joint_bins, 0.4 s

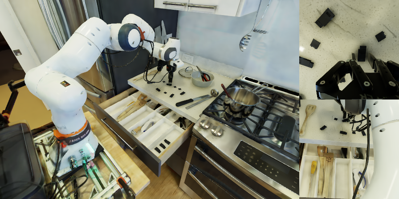R joints 9 58 -8 -70 10 127 52, 751 52 19, 0 0 -100, 81 59 0, 36. Camera -77 -525 638, 56 55 -62, 69 -72 -1

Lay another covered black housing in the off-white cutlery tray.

128 128 128 128 128 128 128 106
